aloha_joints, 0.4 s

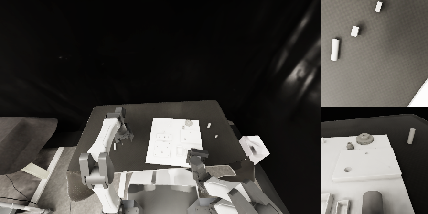R joints 28 76 10 39 35 17, 298 -190 29, 92 -17 -36, -19 -98 -2, 55. L joints 0 106 96 -69 -3 -24, 352 241 129, 19 6 -98, 41 -91 3, 55. Camera -58 20 865, 70 0 -72, -2 -100 -2
[-0.005, 1.851, 1.681, -1.209, -0.059, -0.420, 0.75, 0.492, 1.331, 0.183, 0.689, 0.618, 0.303, 0.74]

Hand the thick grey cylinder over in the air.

[-0.019, 1.808, 1.682, -1.252, -0.090, -0.447, 0.75, 0.490, 1.342, 0.186, 0.681, 0.592, 0.281, 0.74]
